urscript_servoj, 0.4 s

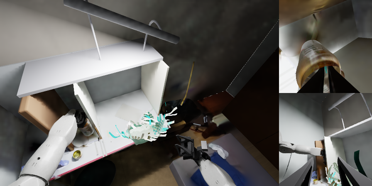R joints 11 -25 17 81 -66 33 82, 399 -139 314, 28 74 62, 96 -27 -11, 49. L joints 13 36 -18 -71 120 -7 -56, 613 467 146, 36 17 -92, 93 -3 36, 8. Torso joints -60. Base. Camera 155 61 958, 67 -1 -74, -2 -100 0
servoj([0.1972, -0.4312, 0.3005, 1.4166, -1.1529, 0.5783, 1.4333]) # right
rq_move(116) # right
servoj([0.2233, 0.6240, -0.3088, -1.2443, 2.1003, -0.1185, -0.9858]) # left
rq_move(232) # left
set_torso([-0.060])
set_base([0.000, 0.000, 0.0000])

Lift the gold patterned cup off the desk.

rq_move(115) # right
servoj([0.1640, 0.6591, -0.2682, -1.3895, 2.1244, -0.2017, -1.0301]) # left
rq_move(228) # left
set_base([0.000, 0.000, -0.0005])
